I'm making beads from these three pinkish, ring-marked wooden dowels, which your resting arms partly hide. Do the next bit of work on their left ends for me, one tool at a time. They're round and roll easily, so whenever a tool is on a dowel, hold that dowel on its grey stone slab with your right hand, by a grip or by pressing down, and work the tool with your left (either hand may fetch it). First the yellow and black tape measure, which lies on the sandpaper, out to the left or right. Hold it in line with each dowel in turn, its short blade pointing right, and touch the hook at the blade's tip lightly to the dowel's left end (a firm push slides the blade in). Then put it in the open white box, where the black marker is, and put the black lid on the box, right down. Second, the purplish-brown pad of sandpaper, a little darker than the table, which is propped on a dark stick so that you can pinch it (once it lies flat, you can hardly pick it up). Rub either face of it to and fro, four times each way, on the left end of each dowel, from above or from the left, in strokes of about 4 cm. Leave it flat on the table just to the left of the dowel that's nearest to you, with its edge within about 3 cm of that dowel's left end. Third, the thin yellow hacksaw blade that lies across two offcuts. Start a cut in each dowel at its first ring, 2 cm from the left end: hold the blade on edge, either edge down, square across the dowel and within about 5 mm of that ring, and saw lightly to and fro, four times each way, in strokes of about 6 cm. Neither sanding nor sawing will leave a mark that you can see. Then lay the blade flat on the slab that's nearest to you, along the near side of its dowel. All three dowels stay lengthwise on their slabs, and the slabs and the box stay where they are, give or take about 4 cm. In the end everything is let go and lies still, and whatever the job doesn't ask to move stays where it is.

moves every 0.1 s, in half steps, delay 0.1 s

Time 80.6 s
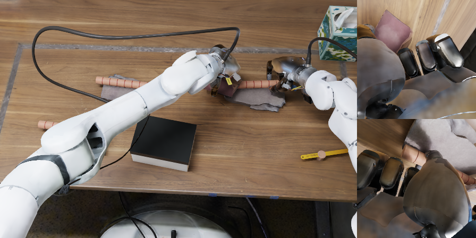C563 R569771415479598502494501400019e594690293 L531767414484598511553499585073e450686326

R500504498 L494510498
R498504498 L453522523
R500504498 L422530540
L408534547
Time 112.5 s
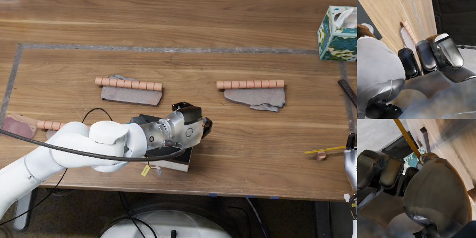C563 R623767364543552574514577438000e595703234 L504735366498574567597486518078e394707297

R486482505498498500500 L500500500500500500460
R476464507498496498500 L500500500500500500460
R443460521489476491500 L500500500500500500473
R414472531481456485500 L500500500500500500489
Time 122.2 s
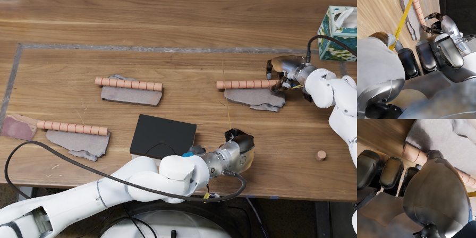C563 R569771416479598501495500400019e594689295 L536759361498570571597485517000e418718296

R502502498500502500495 L498512498
R502504498500502500495 L498510500
R502506500500500500495 L498512500
R502504498498500500504 L498516538
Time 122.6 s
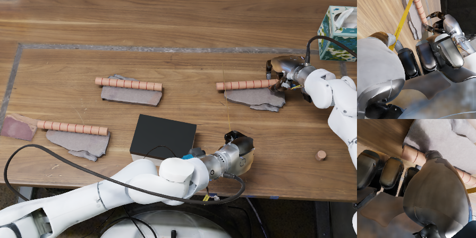C563 R569771416479598502495500400019e594689294 L536761361498570571597485517000e418718296

R502504498 L498518574494500500500
L495504526494498500500
L494492456
L507492403494502498500
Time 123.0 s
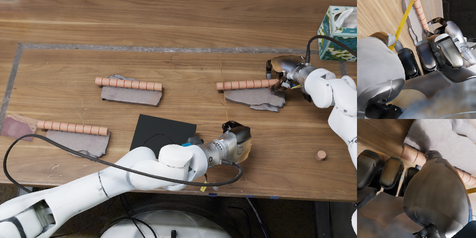C563 R569771416479598501495500400019e594689295 L535762364498572570597486518000e419717297

L508490397494502498500
L505496478494502498500
L503506552494502500500
L492508603496498502500
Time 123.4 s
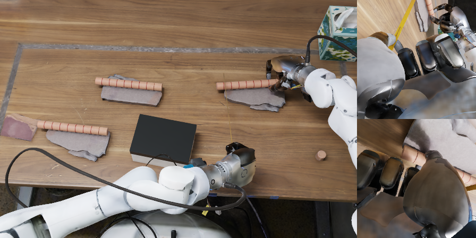C563 R569771416479598501495500400019e594689295 L537762356500575566598486516000e418719294

L492508607
L494500528498498500500
L497494450496498500500e487506489
L509490403494502498500e484514471
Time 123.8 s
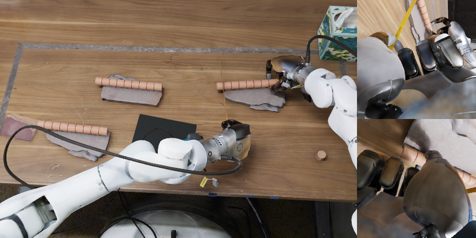C563 R569771416479598501495500400019e594689295 L535763363498577564597487519000e420716299

L509488399494502500500
L505496476
L503506552496502498500
L493510601496498500500
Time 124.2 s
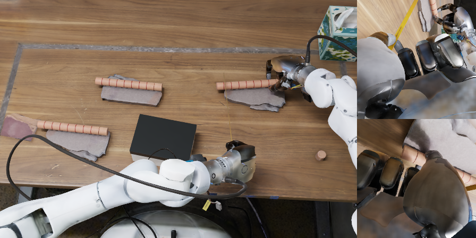C563 R569771416479598501495500400019e594689295 L537762356500579561598487517000e419717297

L492510607
L496500528496498500500
L495492450
L507488403494502500500
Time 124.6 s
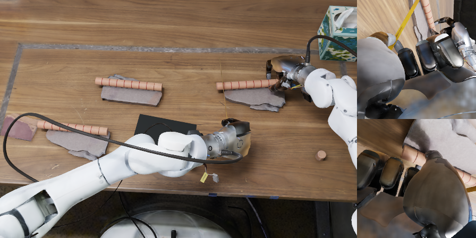C563 R569771416479598501495500400019e594689295 L535762364498580559597488520000e420715301

L509488399494502498500
L505496480494502498500
L501508552
L492510603498498500500
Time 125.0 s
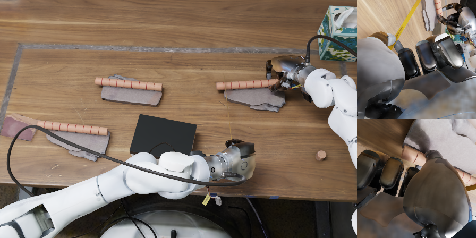C563 R569771416479598501495500400019e594689295 L537762356500583556598488518000e420716299

L492510605496498502500e517462559
L495500526496498502500e505484524
L495492452496498502500
L509490401494502498500
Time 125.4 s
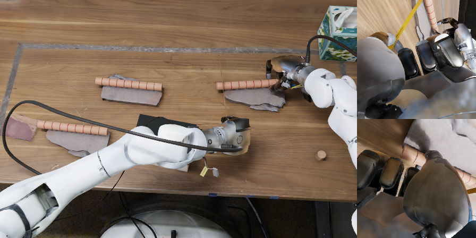C563 R569771416479598501495500400019e594689295 L535763363498585553597490520000e421713304

L509486399
L505496478496500498500
L505506552494502498500
L494510602496498500500
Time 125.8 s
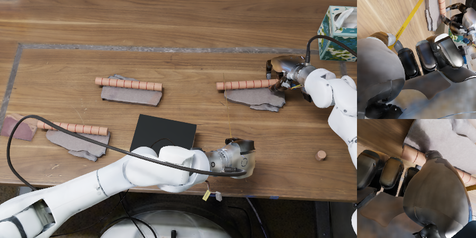C563 R569771416479598501495500400019e594689295 L537762356500587550598489519000e420715301

L490510609496496502500
L495504554
L496498506
L501482480
